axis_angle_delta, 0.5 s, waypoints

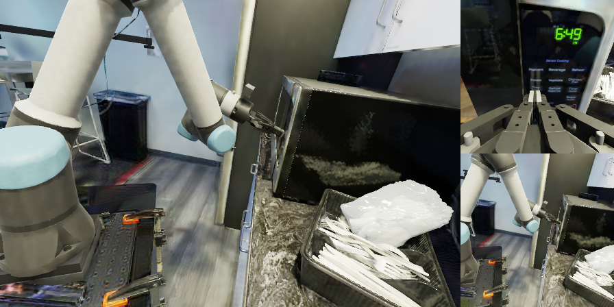R 567 154 195, 84 -42 -34, -45 -90 1, 1. Camera 221 -392 382, 31 86 -41, 95 -28 12

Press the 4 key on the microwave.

position: -1.0 -0.2 -1.2; rotation: -0.01 0.03 -1.00 0.5; gripper: 0.0
